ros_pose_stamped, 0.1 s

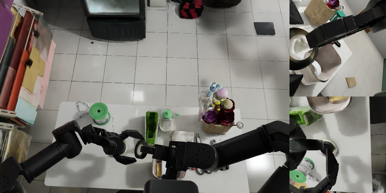R 280 69 236, 25 50 -83, 6 85 52, 24. L 286 90 203, -7 -85 -52, -81 35 -47, 98. Camera 70 51 1262, 41 3 -91, 3 -100 -2
right_pose: {position: {x: 0.2805, y: 0.0692, z: 0.2359}, orientation: {x: 0.064, y: 0.955, z: 0.267, w: 0.112}}
right_gripper: {position: 0.0239}
left_pose: {position: {x: 0.2865, y: 0.0899, z: 0.2026}, orientation: {x: 0.384, y: -0.782, z: 0.423, w: 0.250}}
left_gripper: {position: 0.0981}

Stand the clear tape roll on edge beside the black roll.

right_pose: {position: {x: 0.2753, y: 0.0606, z: 0.2337}, orientation: {x: 0.038, y: 0.956, z: 0.269, w: 0.109}}
right_gripper: {position: 0.0099}
left_pose: {position: {x: 0.2942, y: 0.1264, z: 0.2025}, orientation: {x: 0.394, y: -0.802, z: 0.387, w: 0.229}}
left_gripper: {position: 0.1077}
